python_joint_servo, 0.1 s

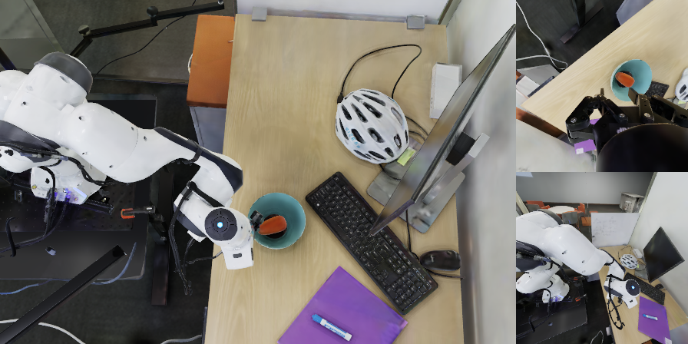R joints -44 14 17 -132 14 149 -2, 498 -222 166, 15 15 -98, 61 76 21, 60. Camera 518 -564 1619, 0 34 -94, 100 -1 0
arm.servo_j([-0.775, 0.240, 0.302, -2.304, 0.247, 2.596, -0.029])
arm.gripper.move(0.060)

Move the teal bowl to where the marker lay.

arm.servo_j([-0.779, 0.224, 0.303, -2.305, 0.250, 2.563, -0.035])
